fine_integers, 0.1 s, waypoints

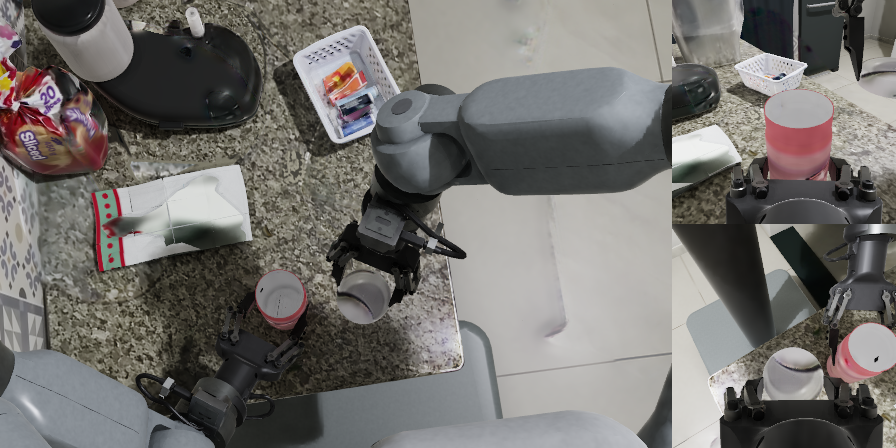R 280 -25 162, -35 19 -92, 49 87 -1, 67. L 295 80 76, 72 -48 -51, -56 -83 0, 65. Camera 127 31 1350, 20 -3 -98, -13 -99 0
27997,-2517,16168,-6990,-26501,-1292,6704,29520,7987,7551,23902,-7366,13709,6490

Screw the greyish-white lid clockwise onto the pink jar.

29816,-1022,17738,-6445,-26684,-1303,2582,29505,8040,7574,23860,-7367,13754,2425
